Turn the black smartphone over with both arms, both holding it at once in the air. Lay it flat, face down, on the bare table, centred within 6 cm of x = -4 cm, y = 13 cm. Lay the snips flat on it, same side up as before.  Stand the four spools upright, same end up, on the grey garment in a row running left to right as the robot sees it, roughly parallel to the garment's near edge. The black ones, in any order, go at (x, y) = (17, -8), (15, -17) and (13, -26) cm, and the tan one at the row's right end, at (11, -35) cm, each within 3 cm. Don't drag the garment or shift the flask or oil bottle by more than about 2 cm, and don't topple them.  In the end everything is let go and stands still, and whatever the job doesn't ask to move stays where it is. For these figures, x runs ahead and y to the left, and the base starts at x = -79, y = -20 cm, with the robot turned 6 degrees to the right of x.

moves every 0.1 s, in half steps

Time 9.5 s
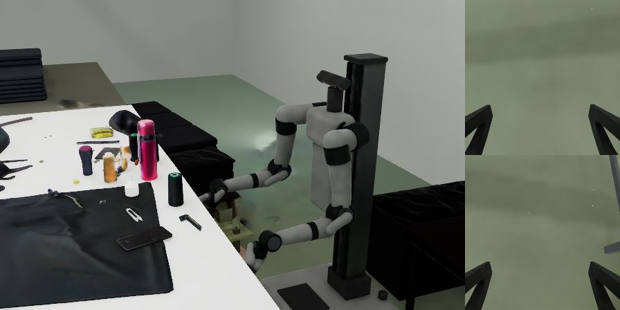C520 R442768757427567485462479590089e555714791 L495767626436566461465519592089e600714680

R527504509 L514502503501504503500
R551508517 L527502507503506503500
R572502545496494498500 L546498504504512506500
R577488564492486499500 L556492495507516509500
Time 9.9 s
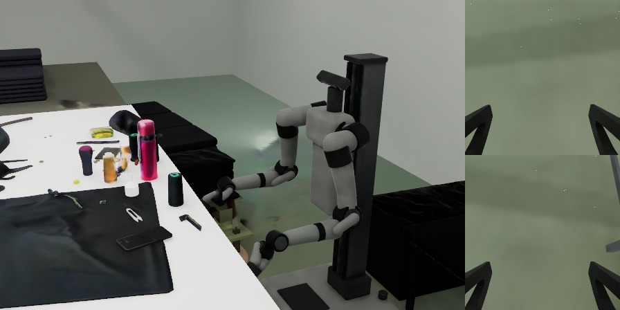C520 R451765761427565480460481590089e563716797 L500766628431565467470516594089e607715679

R551452588490480503500 L557476476505520513500
R532430586488476504500 L551468471505522513500
R513410585487476505500 L542462467505522513500
R509408577487474505500 L535460467505520513500
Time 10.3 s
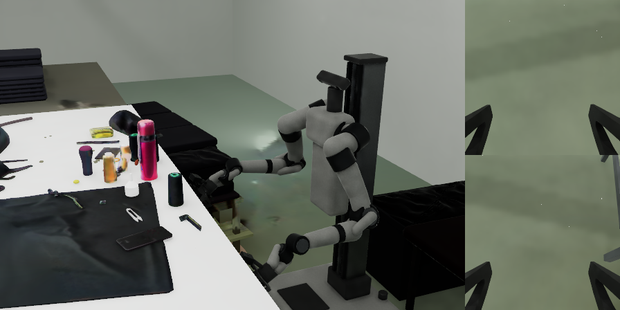C520 R456749779429560464447488584089e573712815 L509759622421559481484509598089e620713674

R509412573485474505500 L533460468505520513500
R508412575485474505500 L532460470505522513500
R506408574485474505500 L532460470506522511500
R506408576485474505500 L533460466506520511500
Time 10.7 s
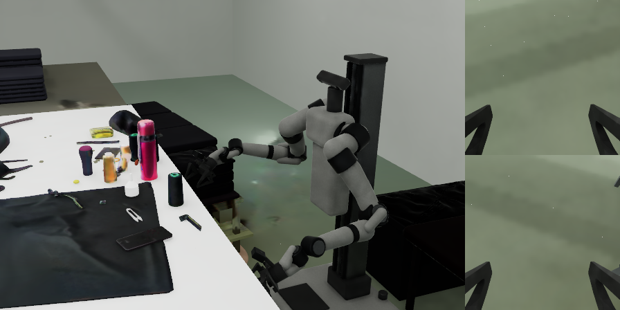C520 R456729795434552445433494574089e576706825 L514750616414551497499504600089e627709669

R505412578485476505500 L533464466506518511500
R506414576485476505500 L533466468506518511500
R504422564488480504500 L529466471504518510500
R501430556490482504500 L528466473504516510500
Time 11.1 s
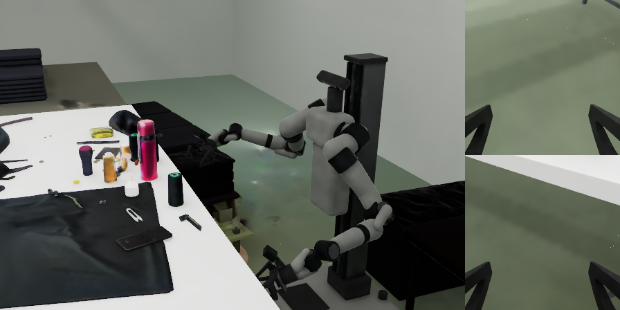C520 R457714810443545431423499564089e574701830 L520743610411545510512501599089e629706666

R498458525492488503500 L516480483503508508500
R498484510 L506492492
R500498496
R502500496
R502500494
